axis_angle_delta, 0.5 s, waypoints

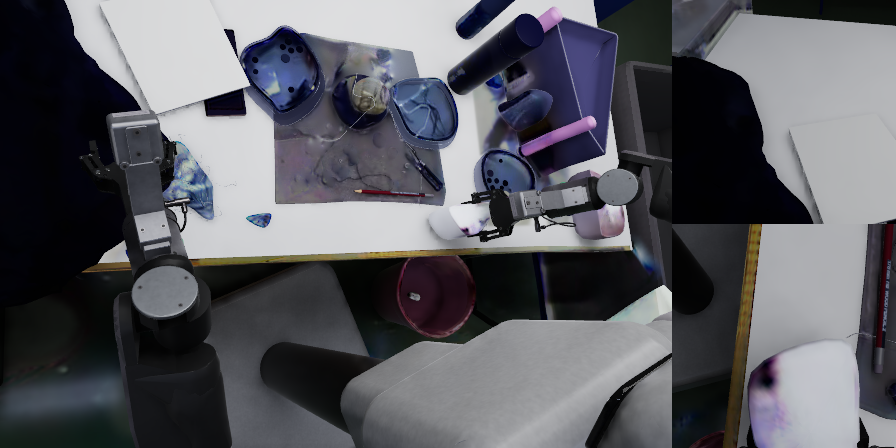R 187 -337 60, 13 49 -86, 97 -25 0, 53. L 467 215 185, 82 -12 -56, -14 -99 0, 70. Camera 261 277 849, 2 -40 -92, -38 -85 36

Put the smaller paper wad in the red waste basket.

right position: 0.0 0.0 3.6; rotation: -0.37 -0.89 0.25 0.3; gripper: 1.2
